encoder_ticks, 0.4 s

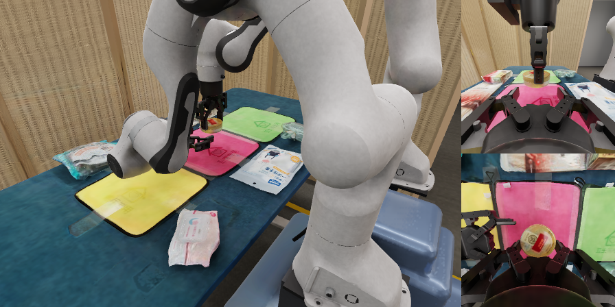R joints 15 18 9 -123 -4 140 -17, 517 -13 108, 0 0 -100, 0 -100 0, 74. L joints -6 40 11 -118 -87 89 113, 519 46 86, 0 -99 -13, -100 0 -1, 85. Camera -68 691 520, 51 -70 -50, -81 -59 0
2224,2253,2153,650,1998,3645,1853,74,1979,2502,2173,705,1053,3064,3335,85

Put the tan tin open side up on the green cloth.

2225,2258,2153,654,1996,3647,1855,34,1949,2503,2150,708,1013,3105,3326,85
